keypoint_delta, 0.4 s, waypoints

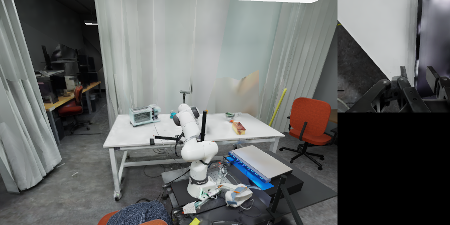R 294 858 1652, 11 98 18, 46 -21 86, 35. Camera 926, 0 34 94, 100 0 0

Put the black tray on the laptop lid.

R504547514502499513497498505
